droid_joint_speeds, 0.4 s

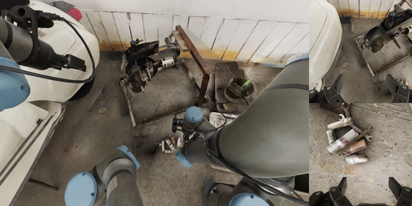R joints -44 -115 -145 -13 91 -40, 326 -125 84, -3 0 -100, 100 -7 -3, 87. L joints -46 -53 -110 -85 72 41, 372 340 617, 49 2 -87, 0 -100 -2, 88. Camera 73 0 939, 49 10 -87, 11 -99 -5

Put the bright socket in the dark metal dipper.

[0.17, -0.03, -0.05, 0.09, 0.00, 0.01, 0.01, 0.00, 0.00, 0.00, 0.00, 0.00, 0.00, 0.00]
